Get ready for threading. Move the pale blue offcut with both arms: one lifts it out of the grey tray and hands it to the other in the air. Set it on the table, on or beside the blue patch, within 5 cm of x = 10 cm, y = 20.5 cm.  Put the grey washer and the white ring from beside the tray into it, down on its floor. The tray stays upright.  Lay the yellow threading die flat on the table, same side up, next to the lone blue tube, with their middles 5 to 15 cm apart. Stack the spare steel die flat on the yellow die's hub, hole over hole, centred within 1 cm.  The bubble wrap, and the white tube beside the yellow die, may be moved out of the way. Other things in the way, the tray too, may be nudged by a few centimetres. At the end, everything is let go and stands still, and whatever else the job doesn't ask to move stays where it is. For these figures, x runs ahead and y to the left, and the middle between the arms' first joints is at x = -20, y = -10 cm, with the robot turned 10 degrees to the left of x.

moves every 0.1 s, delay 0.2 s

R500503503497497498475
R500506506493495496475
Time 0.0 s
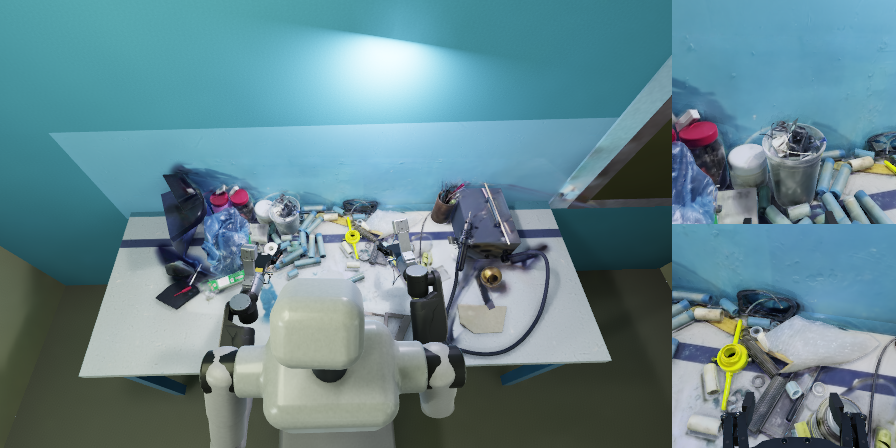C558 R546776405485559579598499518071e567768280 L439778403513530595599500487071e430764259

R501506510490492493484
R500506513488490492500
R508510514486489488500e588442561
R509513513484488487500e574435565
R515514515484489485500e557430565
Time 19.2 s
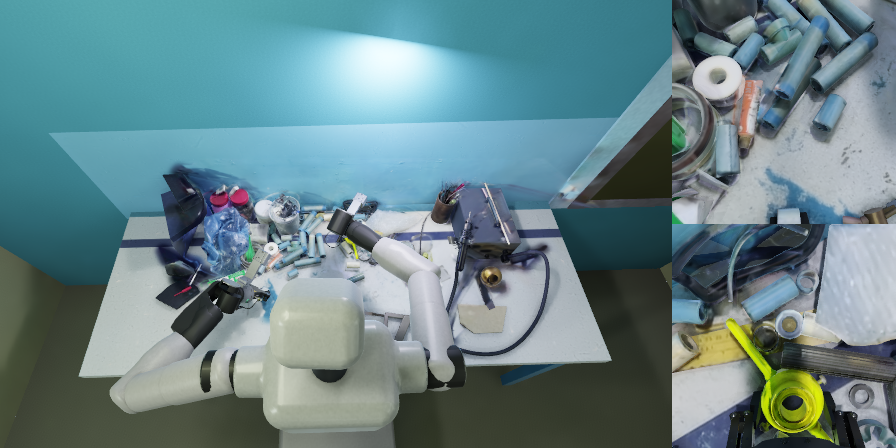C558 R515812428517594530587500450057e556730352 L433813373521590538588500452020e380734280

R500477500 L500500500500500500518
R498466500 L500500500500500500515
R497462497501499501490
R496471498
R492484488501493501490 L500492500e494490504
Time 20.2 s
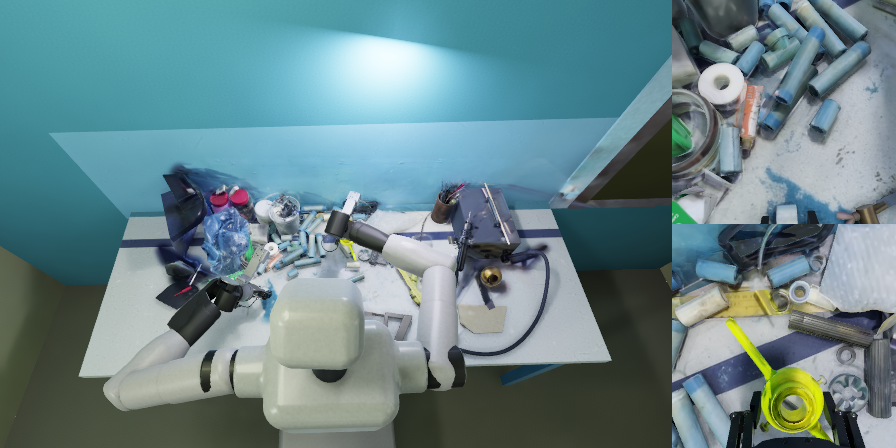C558 R509797418512594531593500464057e566723353 L433808373521590538588500452037e377729281

R486499471500489500490 L493479501504500499500e487467499
R486500469500488500490 L490479501506500497500e483453497
R486499471500488500490 L487482498505501499500
R486499471500488500490 L488483497505501499500
R484500468500488500490 L488483497505501498500
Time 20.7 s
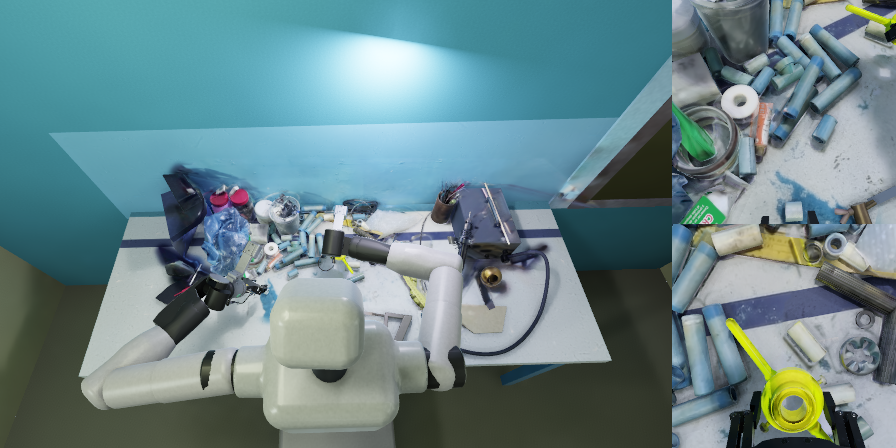C558 R501797403506594533599499485057e571722352 L430796374524586544588499453037e372714282

R485501469500488500490 L486487495504502500500
R486500470501488500490 L483489494503502502500
R485500469500488500490 L486485498504500499500
R485501469500488500490e498492504 L489485500504500498500
R487509475500490500490e496493504 L493492499
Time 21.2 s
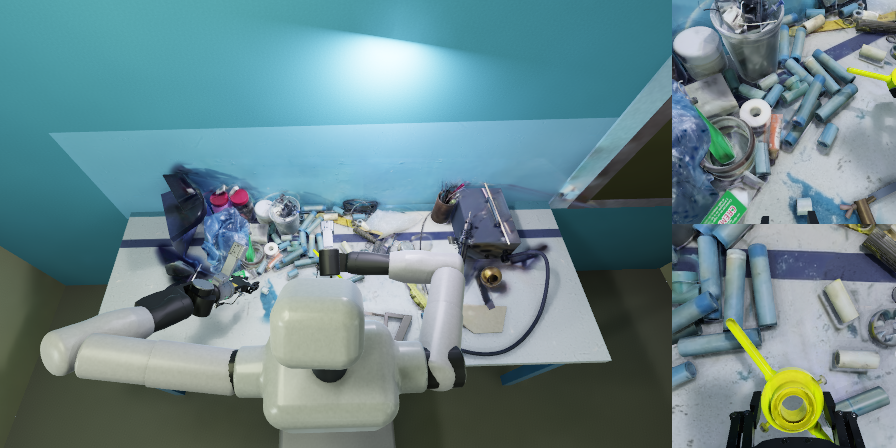C558 R493797387498594534600499506057e572723351 L425788374529580552588499452037e372680291

R490514482500492500490 L497497500e499503492
R494511489500495500490 Le497508491
R498513494 L501498501
R499515498e496499502
R500516499e496497502
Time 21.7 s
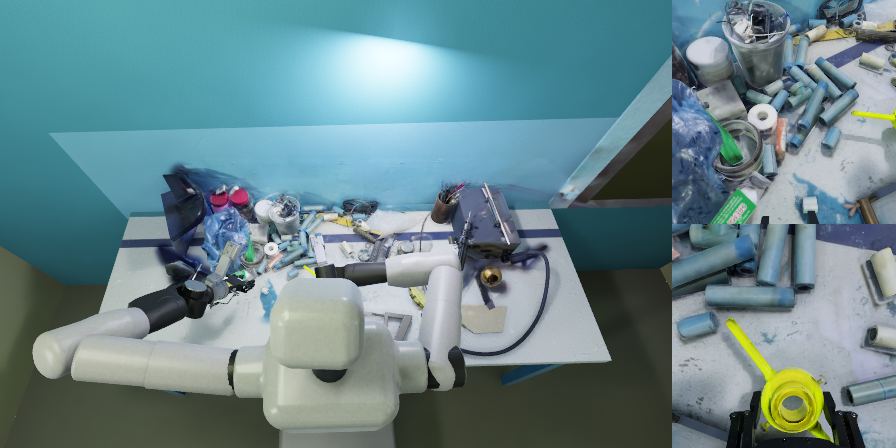C558 R488802378494594533598500520057e570722352 L423785373530579554588500452037e373676289

R500511501
R500507502 Le498506494
R500507500 Le498507493
R500507500
R500507500
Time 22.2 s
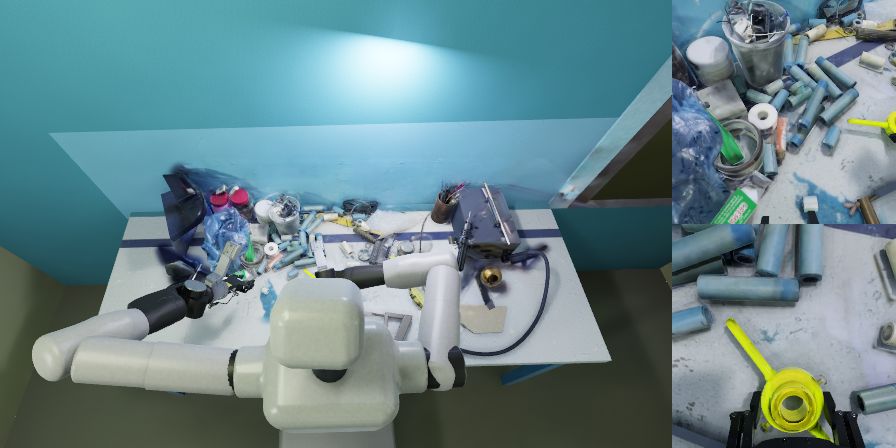C558 R488808377494594533598499521057e569723352 L423785373530579554588500452037e372677289

R499507501e497497502
R499506501e496496502
R500501502
hold
hold
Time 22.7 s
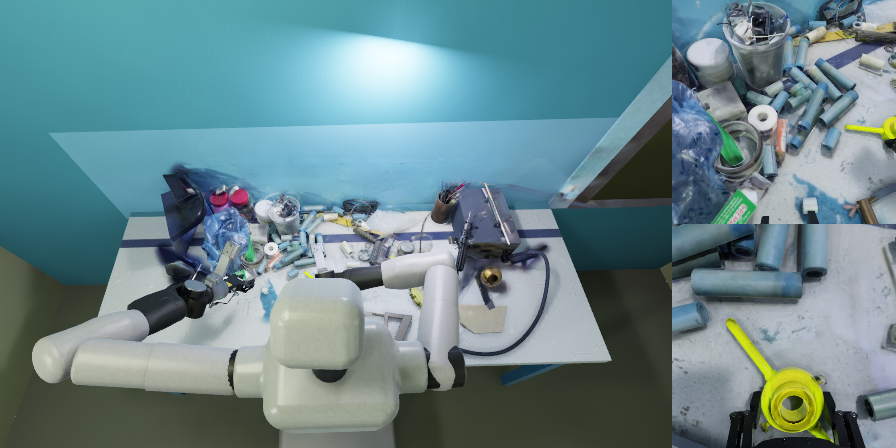C558 R488812377493594533598500521057e568723353 L423785374530579554588500452037e372677288

hold
R501500501501501500514
R501500501501501500512
R500500500500500500510
hold
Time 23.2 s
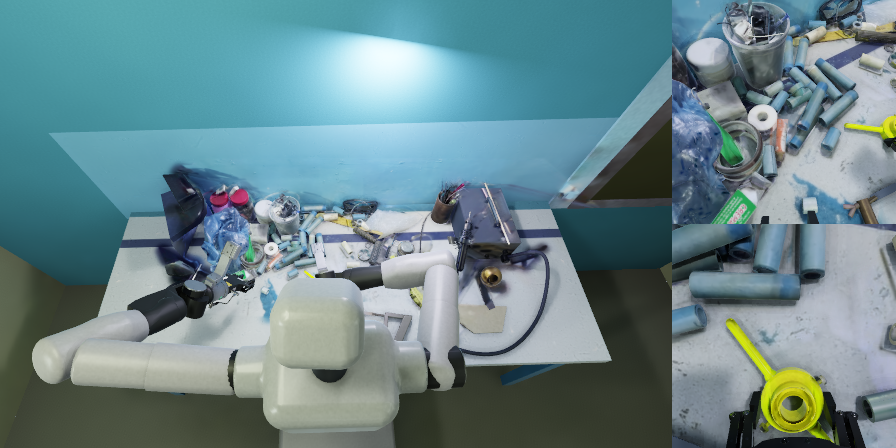C558 R488812378494594534598500520062e568722353 L423785374530579554588500452037e372678288

R499487499
R499474499
R502467505500496500500
R507468509499492499500
R512479514499488498500
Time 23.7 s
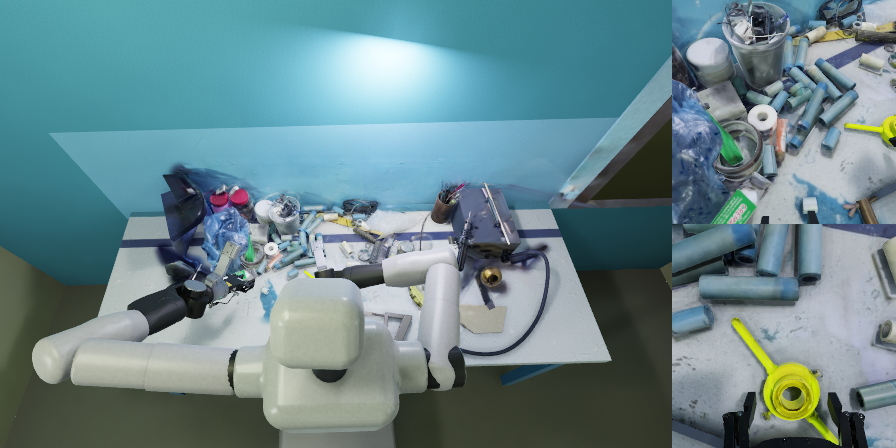C558 R488806377494594532598499521068e569720353 L423785374530579554588500452037e372678288

R514490516499484497500
R519497517498483496500
R520498519498484496500
R521498520498484496500
R520498519498483496500
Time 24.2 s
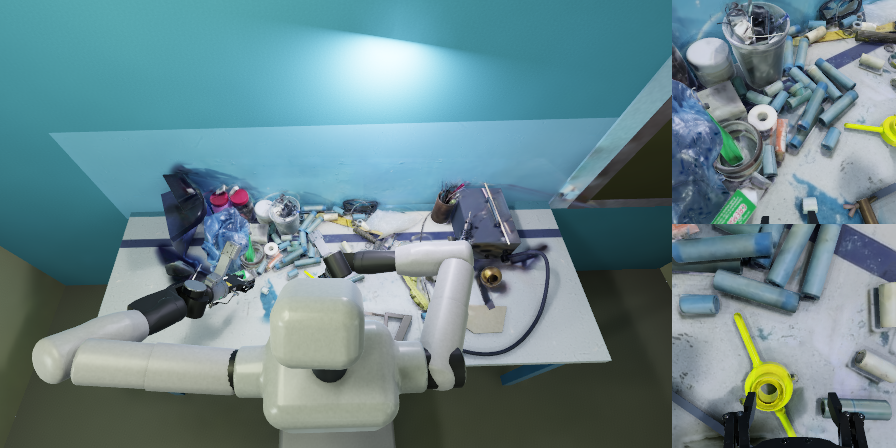C558 R494799382490596526588497548068e576711353 L423785374530579554588500452037e372678288

R521498519499484496500
R520499519499484496500e508496497
R520499518498484496500e505495498
R519499517497484496500
R520499518498483495500
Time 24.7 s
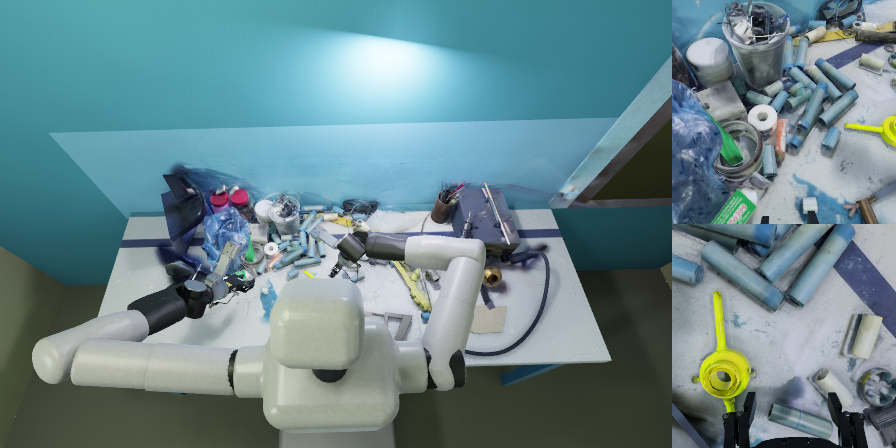C558 R503798390489598518567494574068e581705352 L423785374530579554588500452037e372678288

R520499518498484496500
R519498517498484496500e490469505
R519498518498483495500e484464506
R521496522499482494500
R520497521499483495500
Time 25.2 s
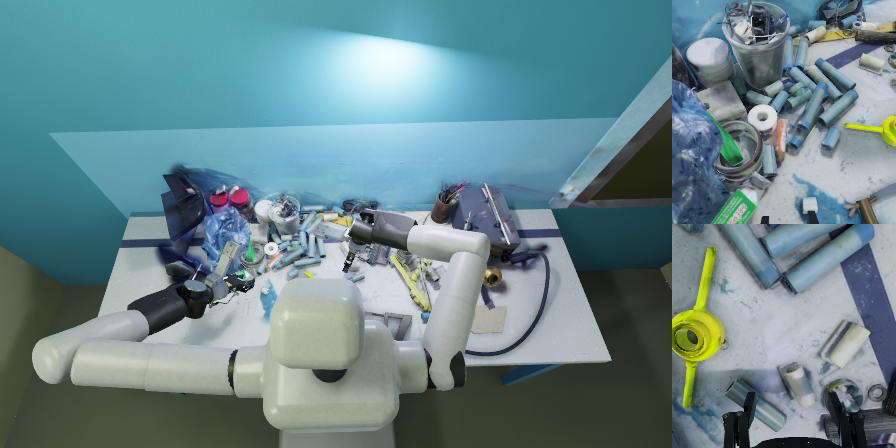C558 R511799397490599509539495592068e579697353 L423785374530579554588500452037e372678288

R519500518499483496500
R517503516499484496500
R511503510499490497500
R508504508499492497500e497507502
R507506507499491498500e498510502
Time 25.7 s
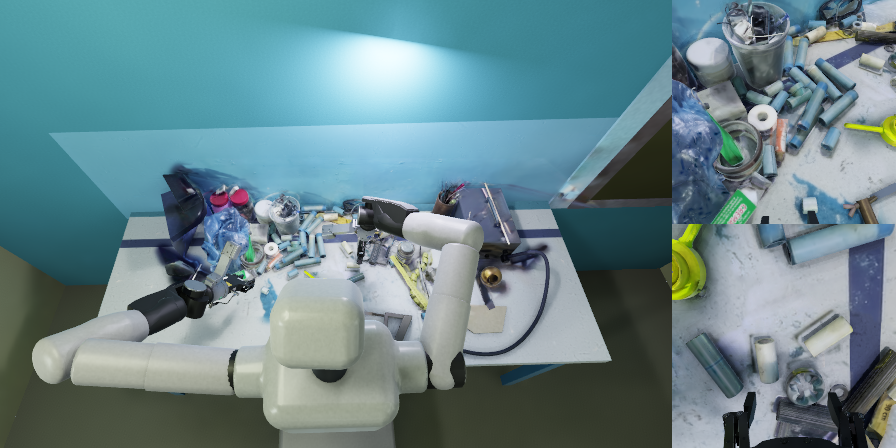C558 R520799405495600504509497600068e572689355 L423785374530579554588500452037e372678288

R504508504498492499500
R505507504499493498500
R503504503500496499500
R503505502499496499500e503510500
R504506502499495499500e502512500
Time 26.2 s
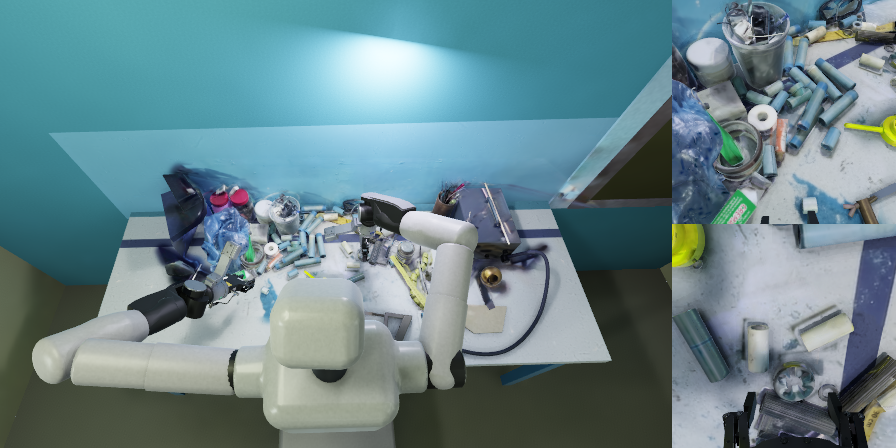C558 R523801408498600502495498600068e569691356 L423785373530579554588500452037e372678288

R502508502499495500500
R503506502499496499500
R502503501
hold
hold
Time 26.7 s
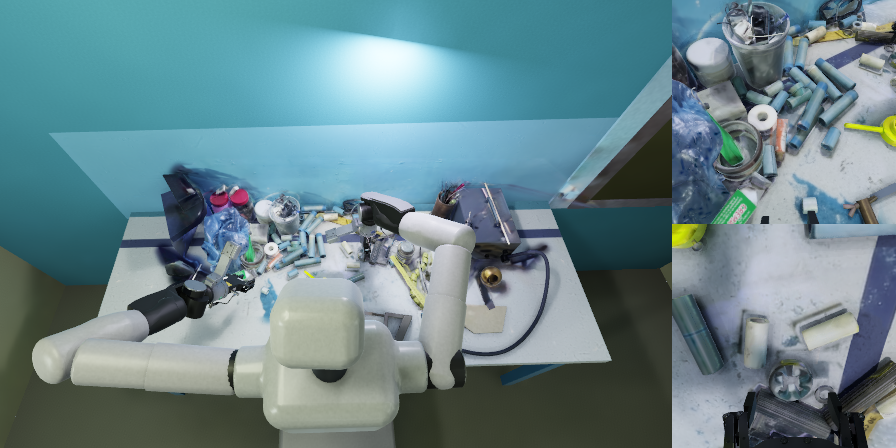C558 R524803409500600500487500599068e569694357 L423785373530579554588500452037e372678288

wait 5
R501507500500503500493
R502513500500506500493
R501512498500506501495
R500509499
R500508499
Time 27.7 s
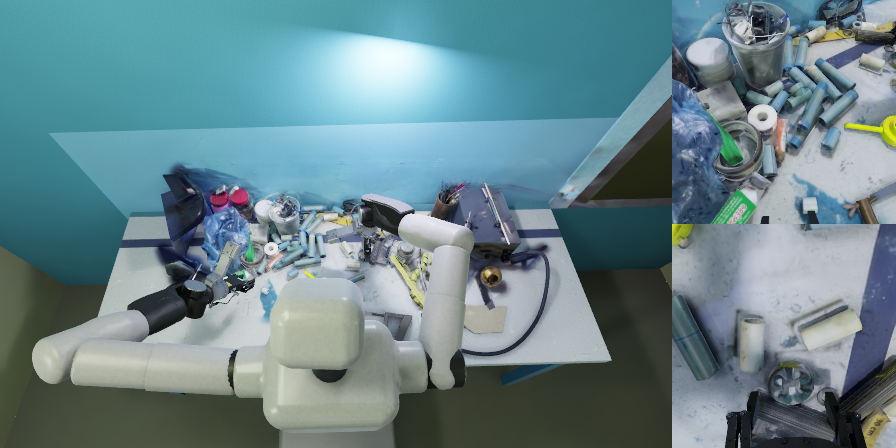C558 R525806409500600500492500600062e569696357 L423785373530579554588500452037e372678288

R500508500
R499507500e501511500
R499507500e501512499
R499508499
R501506500
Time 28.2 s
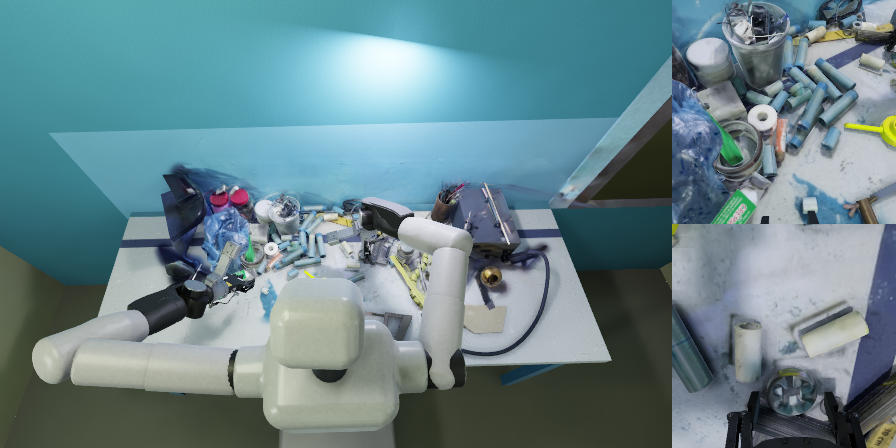C558 R525810409500600501493499600061e569700357 L423785373530579554588500452037e372678288

R500502500
hold
hold
hold
R499500500500500500460
R499500500500500500460
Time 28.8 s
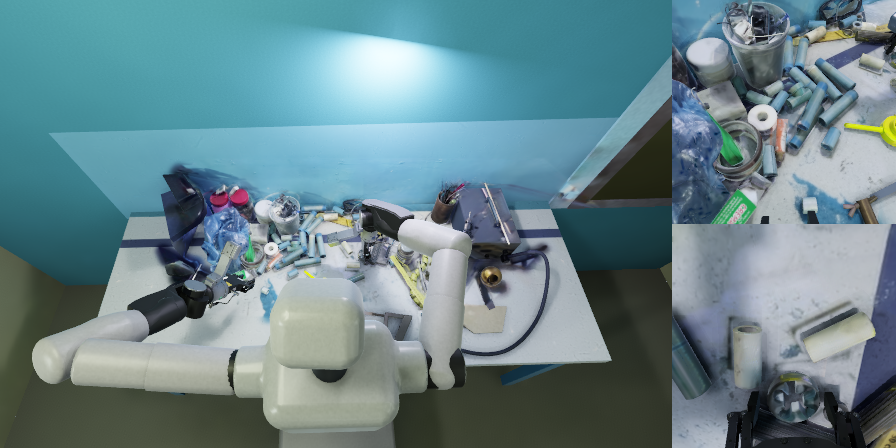C558 R526812409500600500494500600061e569702357 L423785373530579554588500452037e372678288

R500500500500500500460
R500500500500500500460
R500500500500500500460
R500488500
R500477500
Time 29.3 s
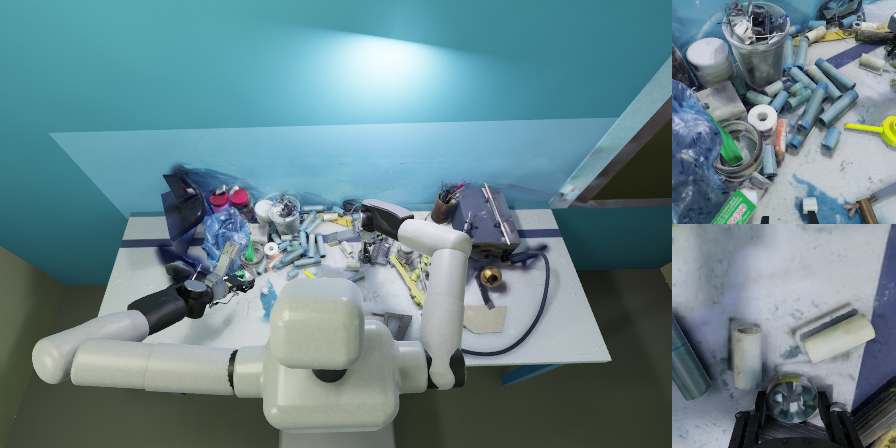C558 R525812409500600500494500600049e569701357 L423785373530579554588500452037e372678288

R495462499
R490455494
R480469487
R474486481500501500490
R473496477
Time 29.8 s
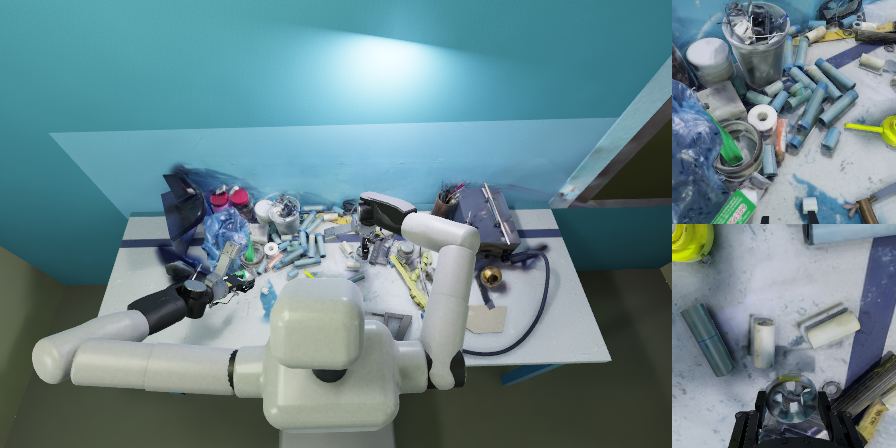C558 R522799406500600500494500600049e572694356 L423785373530579554588500452037e372678288

R472497478e497506501
R472498476e497508501
R471500475
R472500475500500501490
R472499475
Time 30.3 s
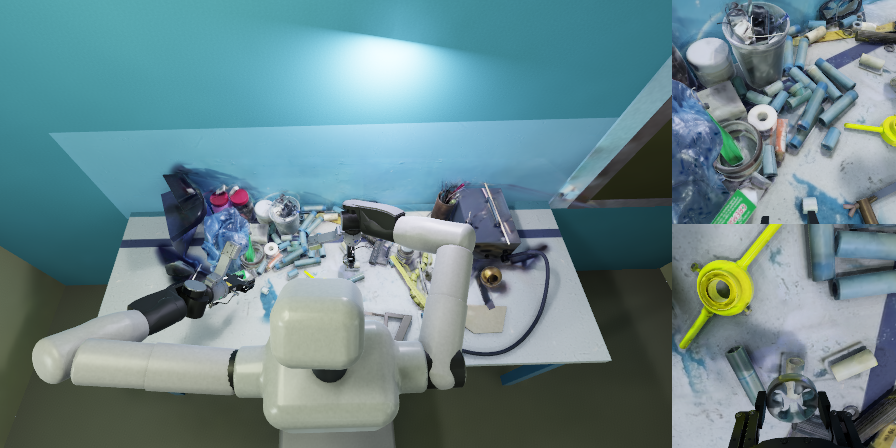C558 R509796395501600500495500600049e569694357 L423785373530579554588500452037e372678288

R472499474
R473500477499500500490
R477500480
R481500483e488498502
R485500486e489494502
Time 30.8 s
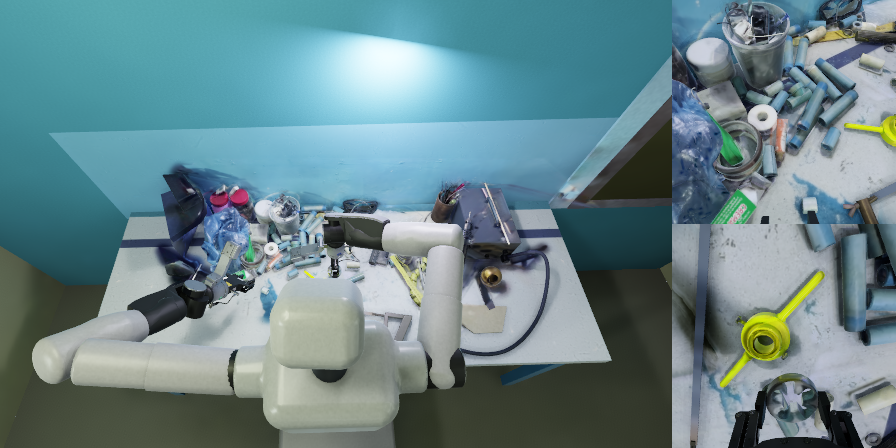C558 R496796384501600501497499600049e565697358 L423785373530579554588500452037e372678288

R489499492
R494499495
R495502496
R496505495e493494501
R495506495e491492501
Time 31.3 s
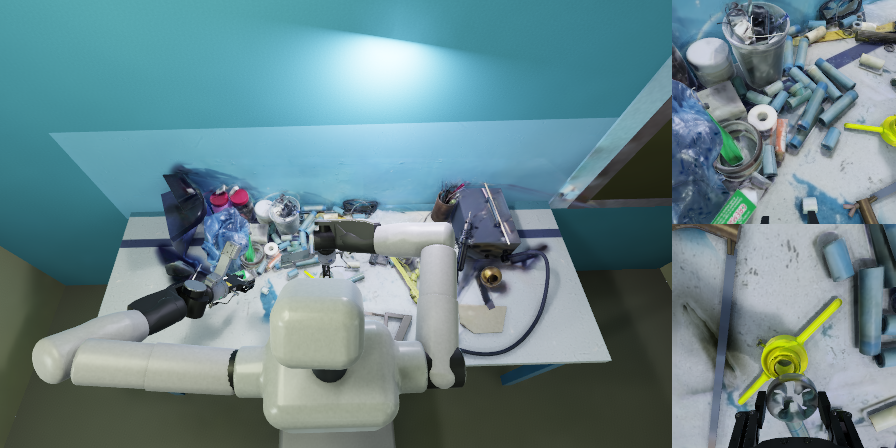C558 R490796379500600500496500600049e560697359 L423785373530579554588500452037e372678288

R497504500
R497504499
R496505497500501500490
R497504497e493492500
R498502498e494489500
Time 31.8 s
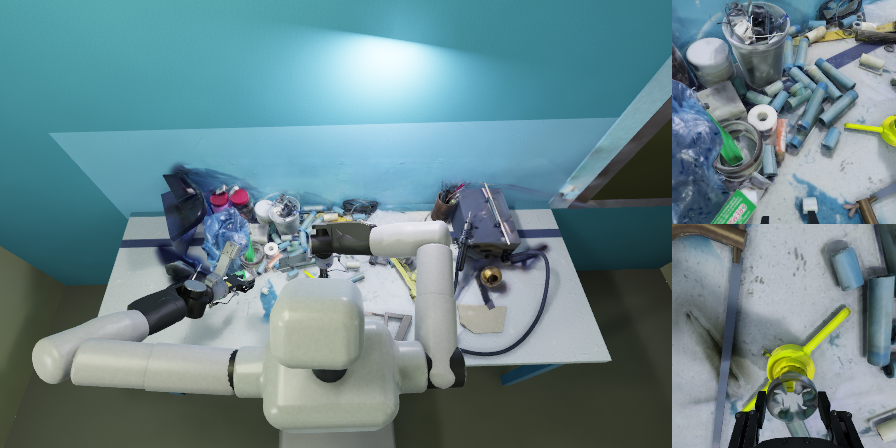C558 R488798377500600500496500600049e557696359 L423785373530579554588500452037e372678288

R502499504
R500499503
hold
hold
hold
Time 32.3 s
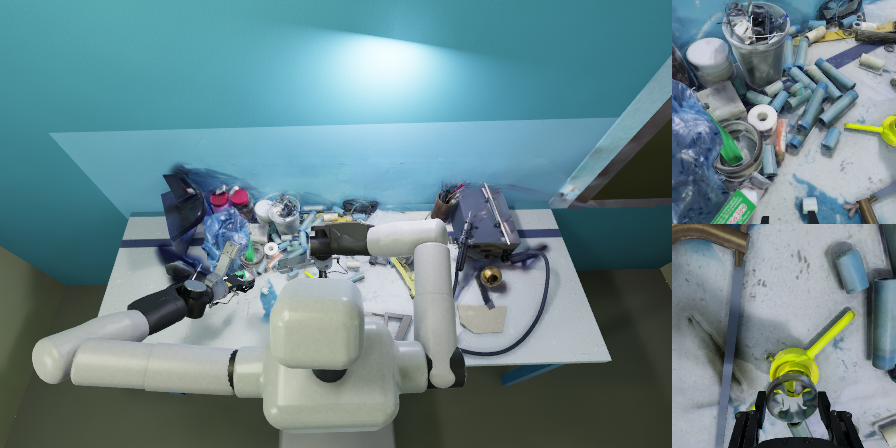C558 R487799377500600500497500600049e555695359 L423785373530579554588500452037e372678288

hold
R501504501
R501507502
R502508502
R501507501
R501508501e494496500
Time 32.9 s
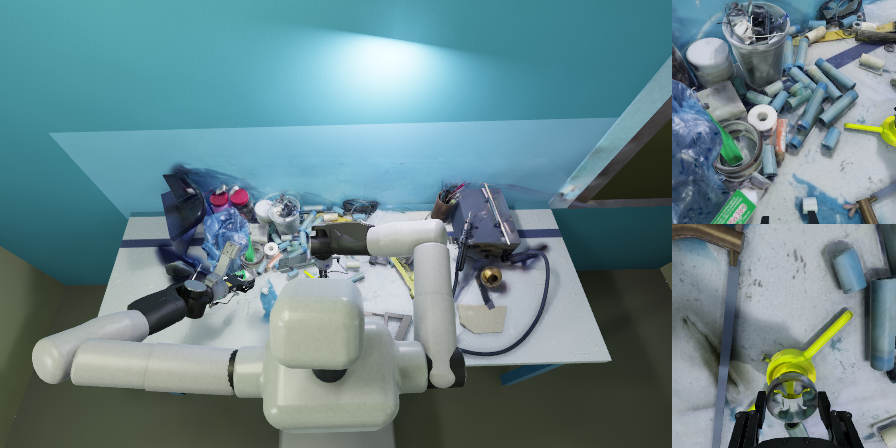C558 R488800378500600500497500600049e555695359 L423785373530579554588500452037e372678288

R500509500e493495500
R502506502
R501503501
hold
hold
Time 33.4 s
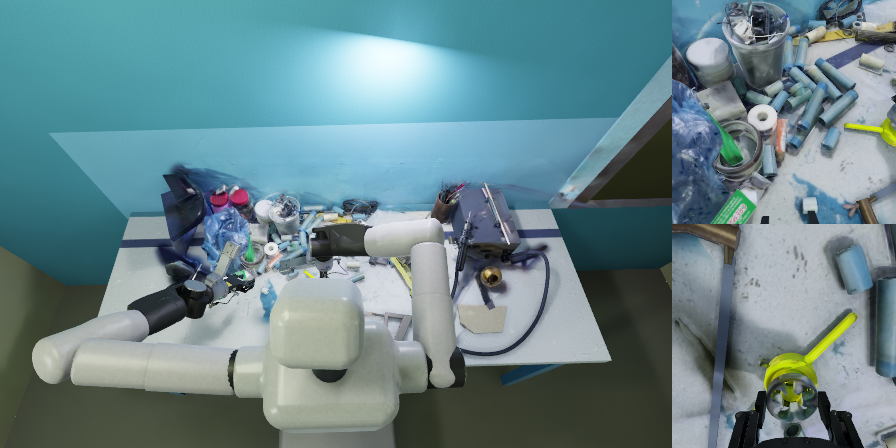C558 R488804378500600500497500600049e553694359 L423785373530579554588500452037e372678288

hold
R500500500500500500515
R500500500500500500515
R500500500500500500512
hold
R501487501
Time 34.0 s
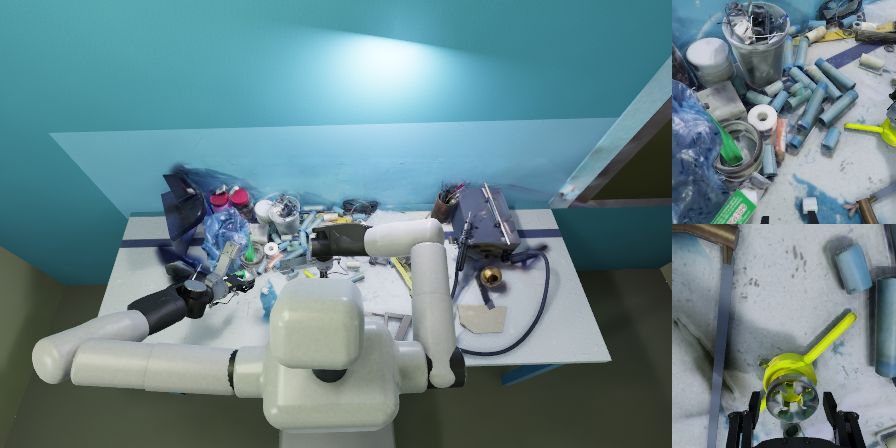C558 R488804378500600500497500600060e553694359 L423785373530579554588500452037e372678288

R502475501e502477498
R513477511500503500500e509476497
R526486520501505500500
R530492521501506500500
R529495520501506500500
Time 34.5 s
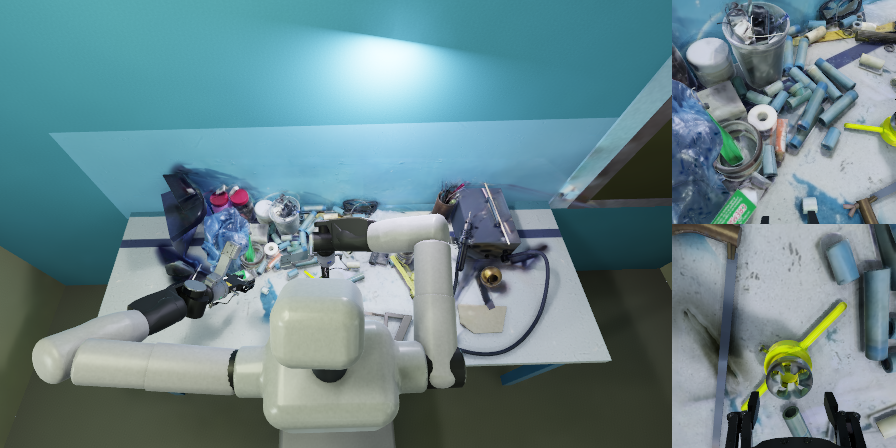C558 R491797380500600499500501600061e555688358 L423785373530579554588500452037e372678288

R530498521500506500500
R532500522500506500500
R521499516501504499500
R521499514501504500500
R526499517500505500500
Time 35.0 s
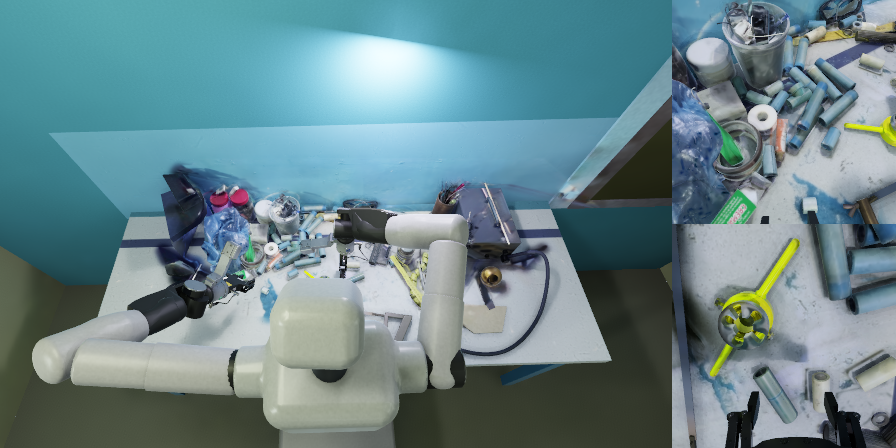C558 R506796389500600500509500600061e564686357 L423785373530579554588500452037e372678288

R533500523500507500500
R520499516501504500500
R521499515501504500500
R526499518500505500500
R534500523500507499500e518509496
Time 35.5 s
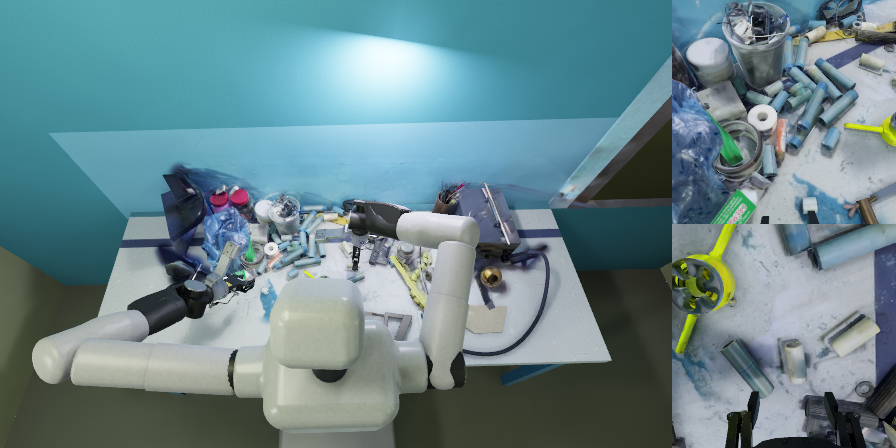C558 R517797397500600500517500599061e570685356 L423785373530579554588500452037e372678288

R521500515501505500500e514510497
R518501511500505501500
R525500515500505500500
R533500522500507500500
R521500514500504500500e510510498
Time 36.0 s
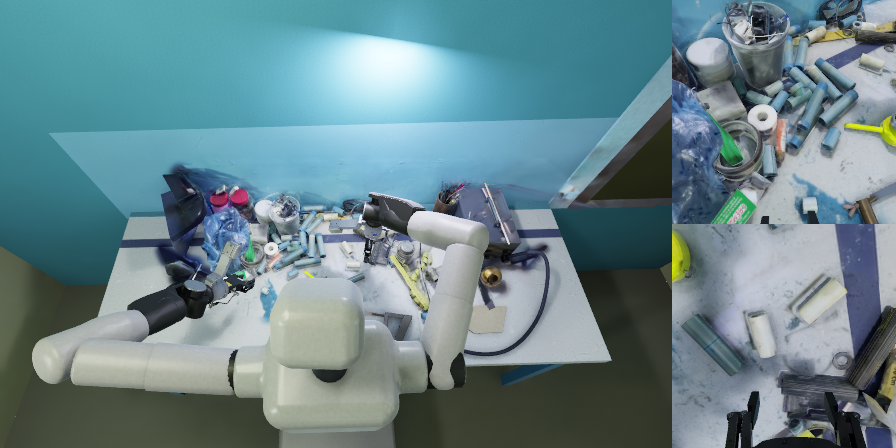C558 R529797405500600500525500597061e575688354 L423785373530579554588500452037e372678288

R521501514500504499500e510512498
R523502515499506501500
R532501521501507501500
R521501513501504500500
R520504512500504499500
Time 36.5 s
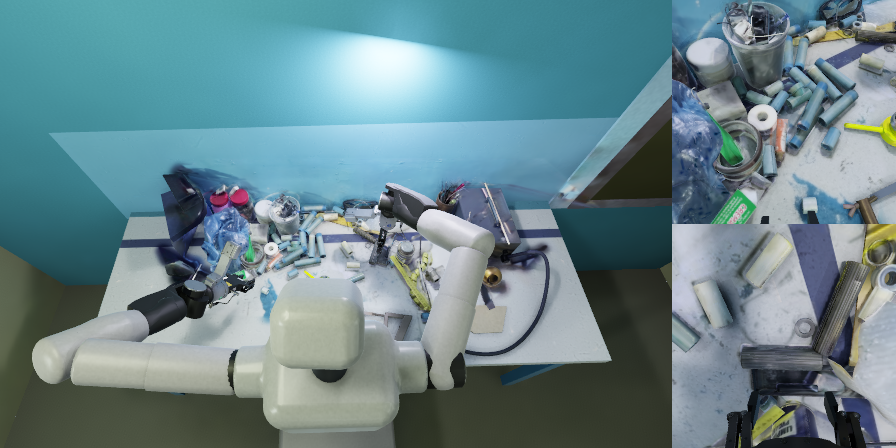C558 R542797413500600500534500594061e578692353 L423785373530579554588500452037e372678288

R521506513499505500500
R523507514500505500500e502514500
R518506511500504500500e502514500
R510505506500503501500
R507506504500502500500
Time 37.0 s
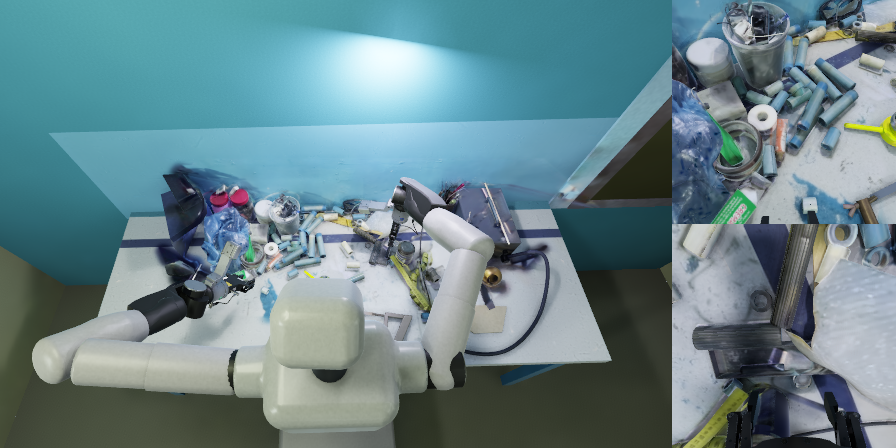C558 R553799420500600500541500591061e579695354 L423785373530579554588500452037e372678288

R504508503500502500500
R503509502
R502508502500502500500
R502507502
R502506502
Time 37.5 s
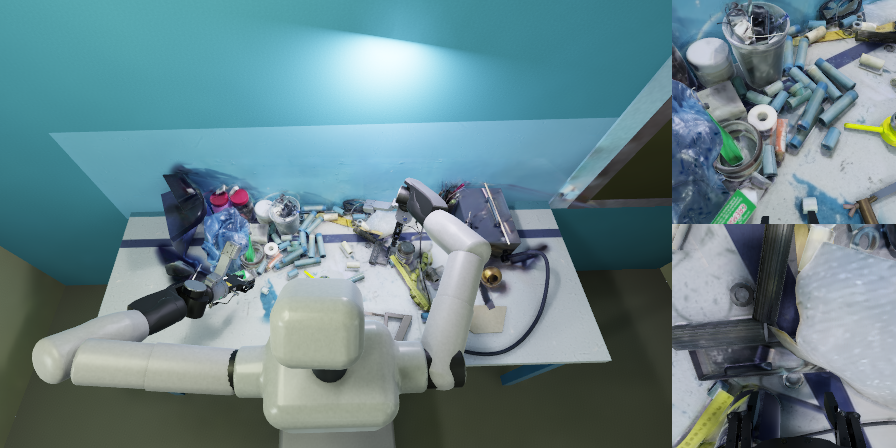C558 R556803422500600500544500590061e578699354 L423785373530579554588500452037e372678288

R502506502500501500500
R501505501
R499502500
hold
hold
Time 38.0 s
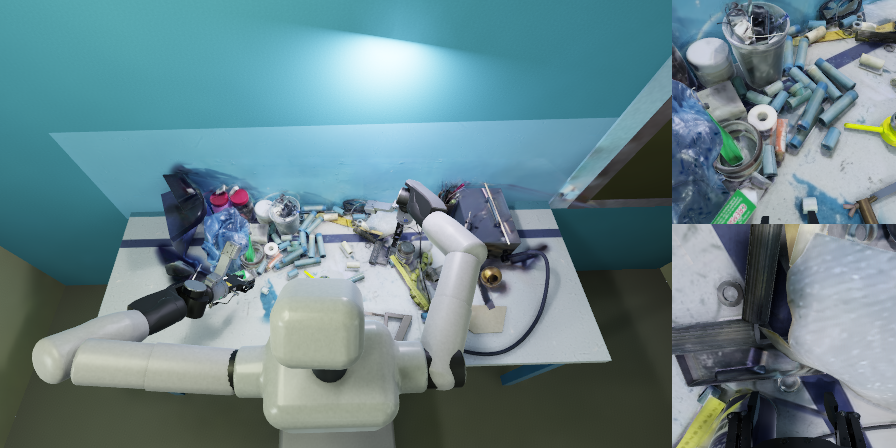C558 R557805423501600500546500589061e577702354 L423785373530579554588500452037e372678288

hold
R499502500500498501473
R500505499500497501473
R502508498500496500483
R502509497500495499500
R502506498
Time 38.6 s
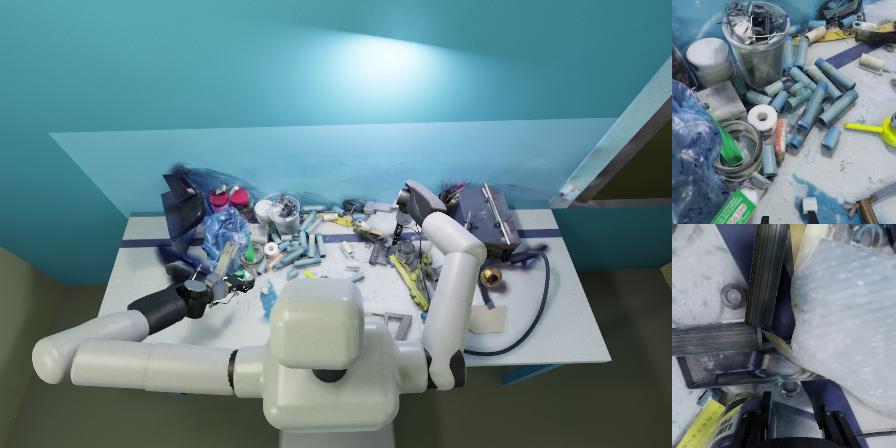C558 R557807423499600500543500590037e577702354 L423785373530579554588500452037e372678288

R501505499
R501506500
R501508499
R501509499
R500508499
